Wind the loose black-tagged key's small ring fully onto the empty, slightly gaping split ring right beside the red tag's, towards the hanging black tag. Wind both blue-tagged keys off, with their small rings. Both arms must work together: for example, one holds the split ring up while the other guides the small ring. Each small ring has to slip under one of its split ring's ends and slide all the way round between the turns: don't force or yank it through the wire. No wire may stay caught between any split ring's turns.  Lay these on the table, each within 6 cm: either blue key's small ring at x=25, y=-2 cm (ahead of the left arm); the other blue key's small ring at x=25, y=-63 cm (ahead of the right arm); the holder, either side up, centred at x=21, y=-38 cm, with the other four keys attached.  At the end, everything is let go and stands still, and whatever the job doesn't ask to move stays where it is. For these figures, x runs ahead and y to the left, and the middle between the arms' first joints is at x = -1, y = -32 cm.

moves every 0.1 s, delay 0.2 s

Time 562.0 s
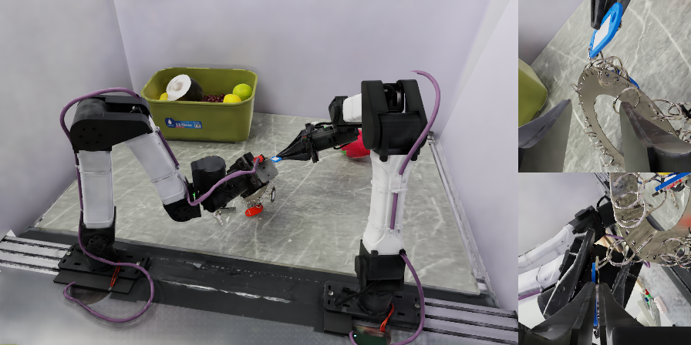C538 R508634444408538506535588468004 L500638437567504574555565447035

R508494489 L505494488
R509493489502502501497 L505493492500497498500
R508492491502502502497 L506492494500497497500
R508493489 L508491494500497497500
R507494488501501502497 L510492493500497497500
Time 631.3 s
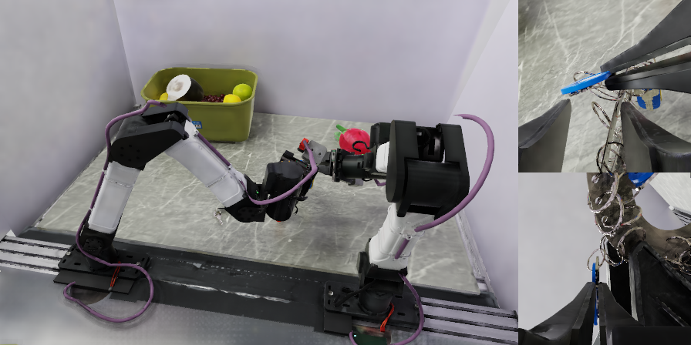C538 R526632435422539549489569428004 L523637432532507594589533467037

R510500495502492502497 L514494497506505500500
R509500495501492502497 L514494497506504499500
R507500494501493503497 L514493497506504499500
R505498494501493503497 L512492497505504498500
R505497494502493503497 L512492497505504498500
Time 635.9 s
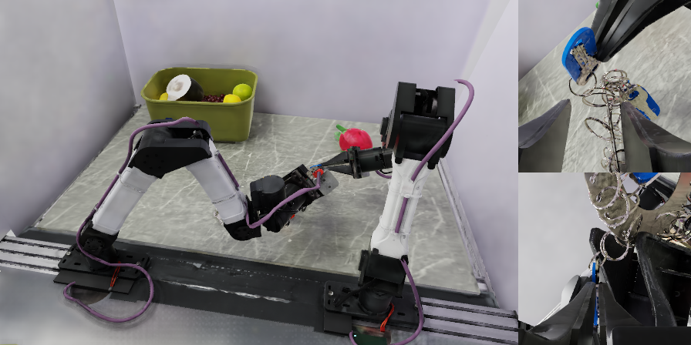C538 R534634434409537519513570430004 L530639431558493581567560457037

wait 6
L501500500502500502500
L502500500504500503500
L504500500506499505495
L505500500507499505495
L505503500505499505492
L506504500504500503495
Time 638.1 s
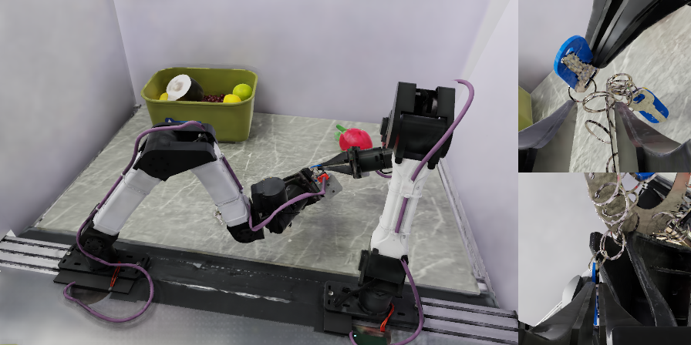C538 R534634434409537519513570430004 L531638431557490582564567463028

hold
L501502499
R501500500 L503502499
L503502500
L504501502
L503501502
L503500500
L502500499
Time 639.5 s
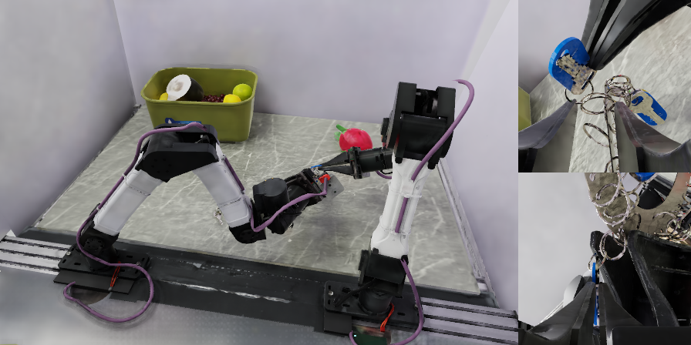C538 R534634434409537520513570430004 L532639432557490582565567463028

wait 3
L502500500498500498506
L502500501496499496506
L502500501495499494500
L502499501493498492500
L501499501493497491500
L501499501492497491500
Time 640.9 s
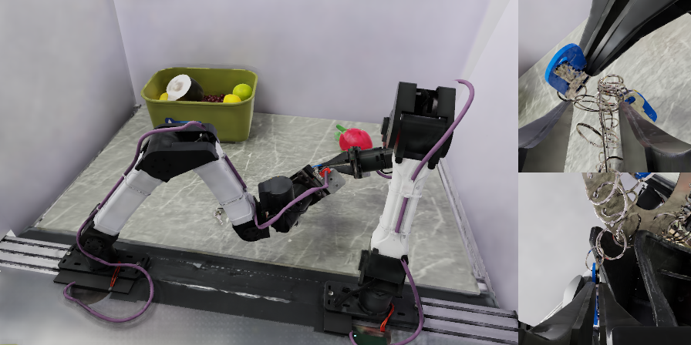C538 R535634434409537519513570430004 L533639432554493584570559460034

L497498500498499497500
L497498500499499498500
L497498500
L497498501
L497498501
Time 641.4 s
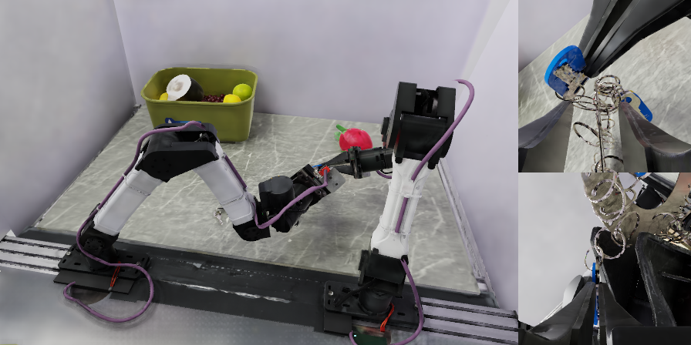C538 R535634434409537519513570430004 L534639432554493584571557459034

L497498501
L497498501
L498498501
R500500499 L497498501
L497498501
R501500498 L497498501
R502500497 L497497501
R502500497 L498497500
R501500497 L498497500
R501500497 L498496500
R501500497 L498496500
R501500497 L499496500
R500500498 L499496500
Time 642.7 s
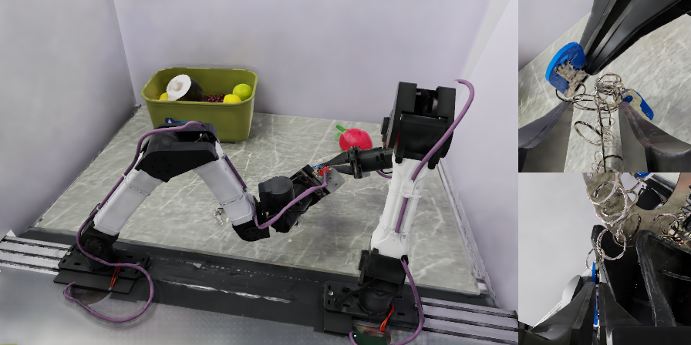C538 R535634434409537519514570430004 L533640432554493584571557459034

R500500498 L500498500
hold
hold
hold
hold
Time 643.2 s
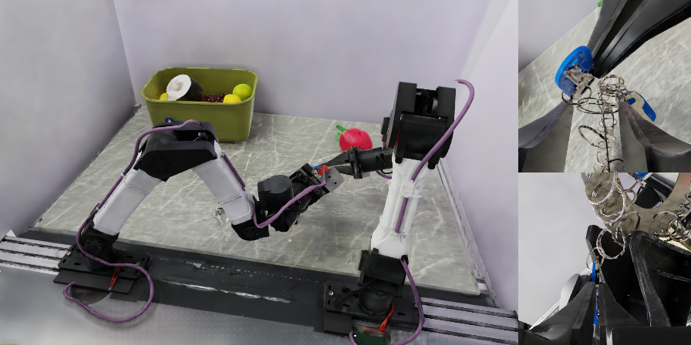C538 R534634433409537519514570430004 L533639432554493584572557459034

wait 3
L500501500500500500494
L500501500500500500494
R501500500 L500501499500500500493
hold
R501500499
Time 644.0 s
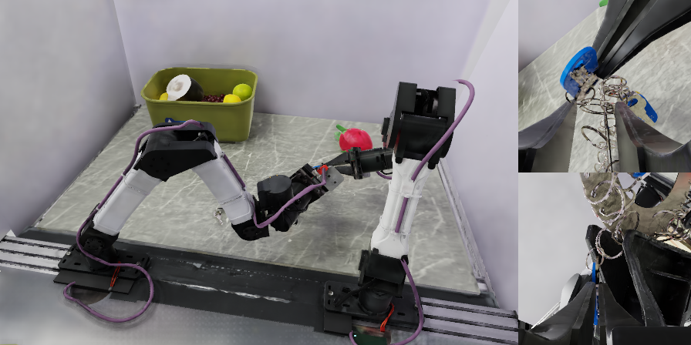C538 R535634433409537519514570430004 L533638432553492584572556460028

hold
R502500499
hold
L500501500500500500494
L500501500500500500494
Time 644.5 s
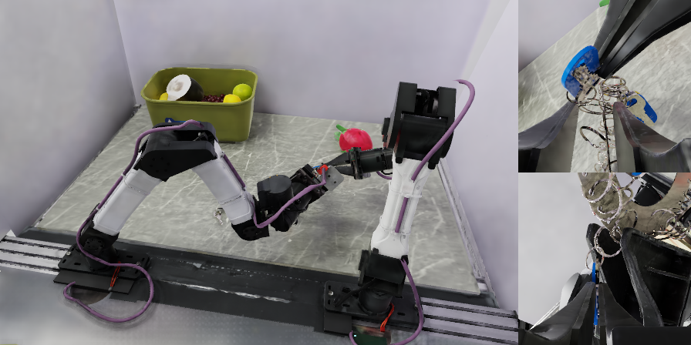C538 R535634433409537519514570430004 L533638432553492584572556460026

L500501500500500500493
L500501500500500500494
L500501500500500500494
L500501500500500500505
hold
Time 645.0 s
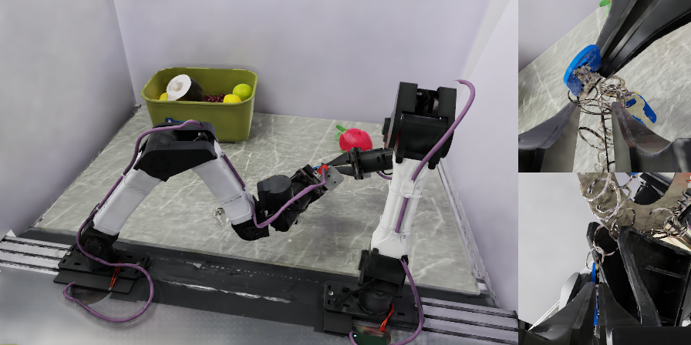C538 R535634433409537519514570430004 L533638432553492584572556460024

L500501500500500500490
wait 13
R502501499502501499497
R504501498502503499497
R506502497503505499497
R506502495504506499497
R504500494504506498497
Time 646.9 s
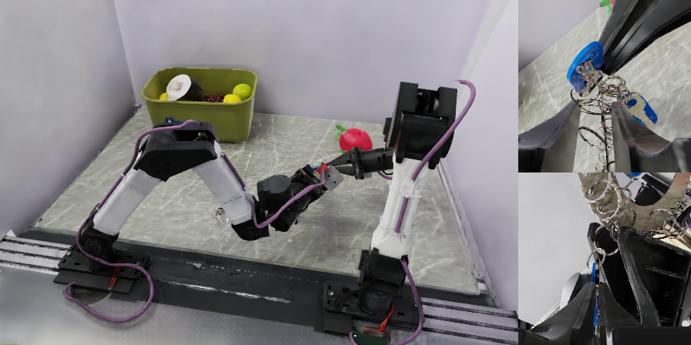C538 R536634433409537520513570430004 L533638432553492584572556460023

R503498496505505498497
R502499498505505498497
R503501498504505499497
R503502498504506499497
R504501498504506499497
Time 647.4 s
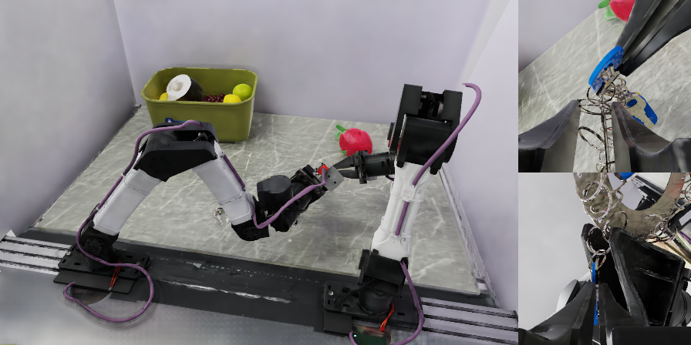C538 R538635432411537526511573432004 L533638432554492584572556459023

R502500498503505500497
R501498500503503500497
R500498500
R500498500
R500498499
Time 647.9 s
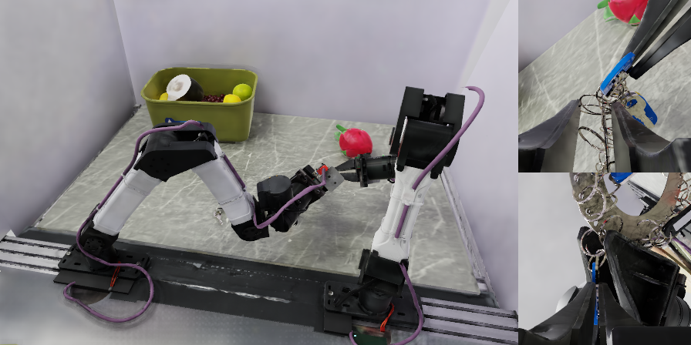C538 R539636431413538531509574434004 L533638432554492584572556459023

R500497499
R500498499
R500498500
R500498500
R500498500
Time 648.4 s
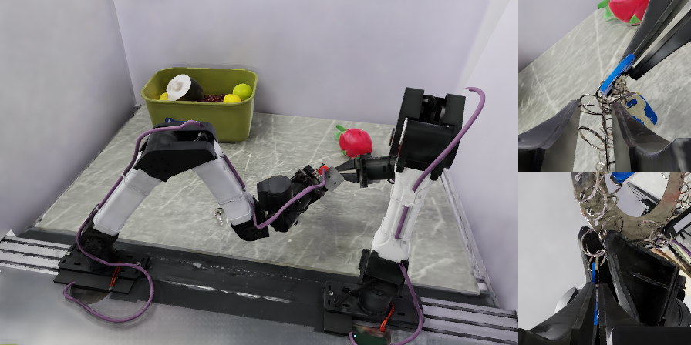C538 R539636431413538532508575435004 L533638432554492584572556459023

R500498500
R500498500
hold
R501499499501501500497
R501500499
R502501499502502500497
R503503500503502499497
R503503500503502499497
R504504501502502499497 L499501502
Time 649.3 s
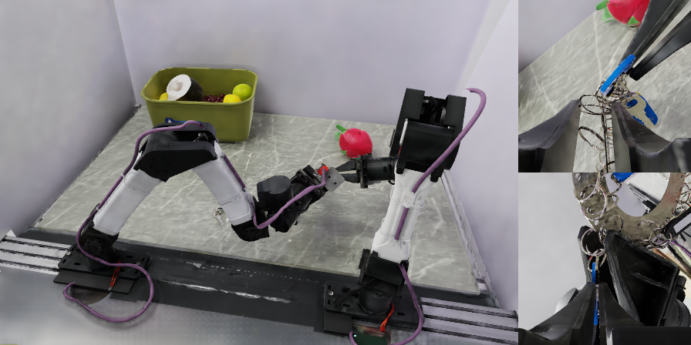C538 R539636431414537534507576435004 L533638431555492583572556458023

R504505501502502498497 L498501502
R504505500502502498497 L498501502
R504506500502503498497 L498501502
R505506500501503498497 L498501502
R505506501501502498497 L497500503
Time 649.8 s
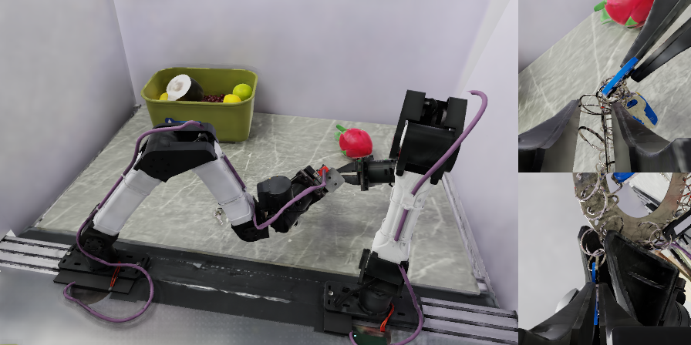C538 R539636430414536537505577437004 L534638431555492583571556458023

R505506502 L497500503
R504505502 L497500503
R504505502 L497500503
R504505502 L497500503
R504505502 L497500503
R504505502 L497500503
R504505502 L497500503
R504505502 L497500503
R504505502 L497500503
R504505502 L497500503
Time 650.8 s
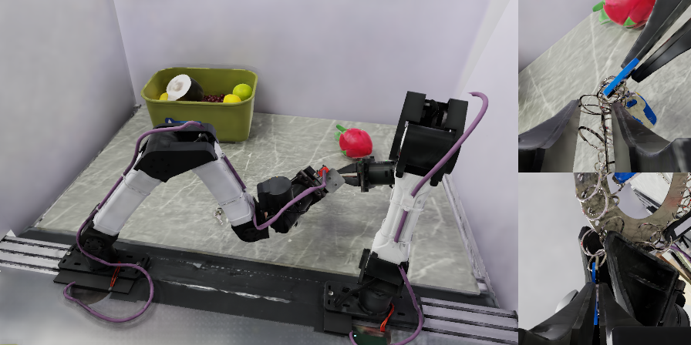C538 R540637430415535538504578438004 L534639431556492583571556458023

R503505502 L497500503
R503505502 L497500503
R504505502 L497500503
R504504503500500497497 L497500503
R504504504501500497497 L497500503
R504503505501500497497 L497500503
R504503505502500497497 L497500503
R505503506503499496497 L497500503
R505503506502499496497 L497500503
R505503506502499496497 L498500503
R504503506502500497497 L498500502
R504503506502500497497 L498500503
R504503506502500497497 L498500503
R504503506502500497497 L498500503
R504503506502500497497 L497500503
R504503506502500497497 L498500502
R504503506502500497497 L498500502
R504503506502500497497 L498500503
R504503505502500497497 L498500503
R504503505501500497497 L498500502
R504503505501500497497 L498500502
R503502506503499496497 L498500502
R502501506505498495497 L498500502
R501499506506498495497 L498500502
R500499506508497494497 L497500502
R500499506510497493497 L497501502
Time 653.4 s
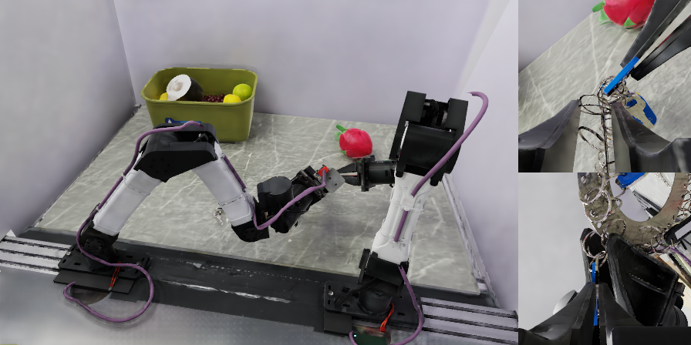C538 R540636430415535539505579439004 L534638431556492583571556457023

R500499506513498491497 L497501502
R500499505515498490497 L498501502
R500500505517499489497 L498501501
R500500503513499491497 L498501501
R500501503510499493497 L498501500
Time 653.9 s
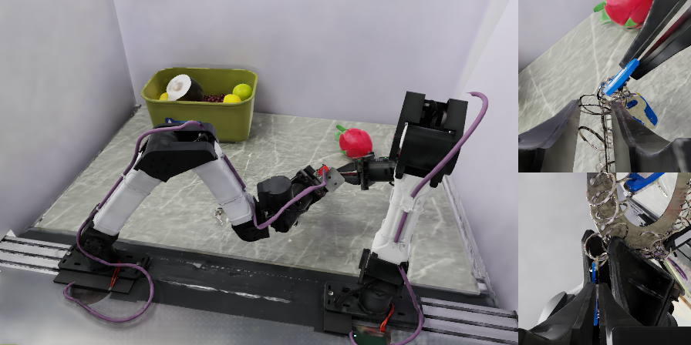C538 R540636431416536540509583446004 L534638431555492583572555458023

R500501503506499495497 L498501500
R500501502505499496497 L498501500
R500501502505500496497 L498501500
R500501502504500496497 L498501500
R500501502504500496497 L498501500
R500501502504499497497 L498501500
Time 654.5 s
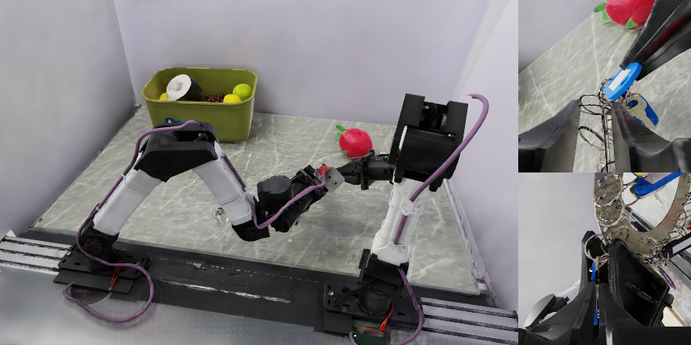C538 R540636432417536542512586451004 L534638431555492583572555458023

R500501502503500497497 L498501500
R500501502503500497497 L498502500
R500501502503500497497 L498501500
R500501502502500497497 L498502499
R500501501502500497497 L498501500
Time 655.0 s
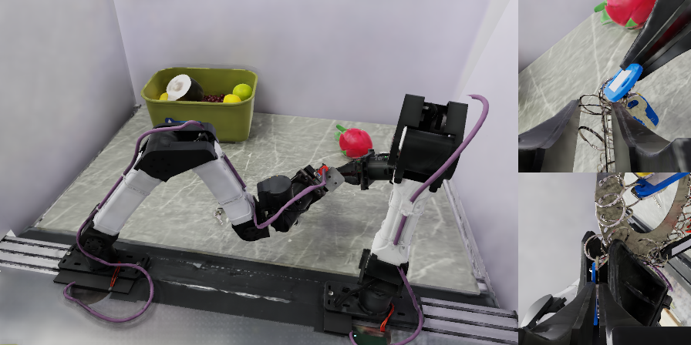C538 R540636432417536543513587452004 L534638431555492583572555458023

R501501502502500497497 L498501500
R502501503502500497497 L498502500
R503501504 L498502499
R504501505 L498501499
R504502505501500498497 L498501499
R505503505500500499497 L498502499
R507504505499501499497 L498502499
R507504505 L498501500
R507504505 L498502499
R507504505 L498501499
R507504505 L498501499
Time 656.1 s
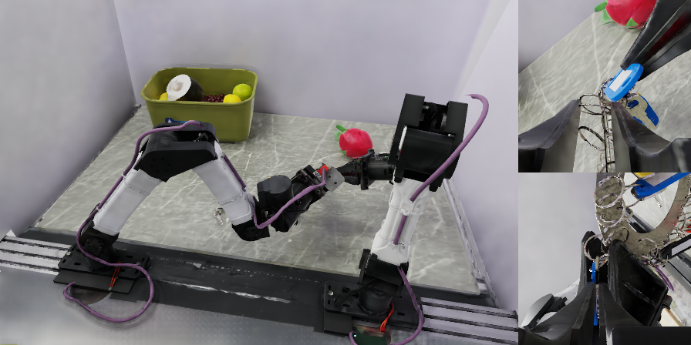C538 R540636432417535543513587452004 L534638431555492583572555458023

R507504505 L498501499
R507504504 L498501499
R507504504 L498502499
R507504504 L498501499
R507503504 L498501499
R507503504 L498501499
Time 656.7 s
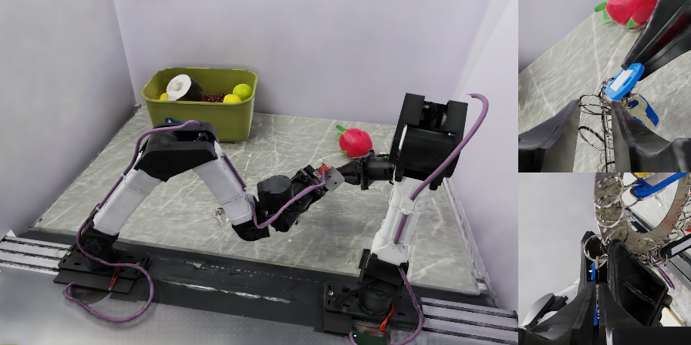C538 R540636432416535542512587452004 L534638431555492583572555458023

R507503504 L498501499
R507503504 L498501499
R507503504 L498501499
R507503504 L498501499
R505502505499502498497 L498501499
R504501505498502499497 L498501499
R503499506497503499497 L498501499
R501498506497503499497 L498501499
R500497507496503500497 L498502499
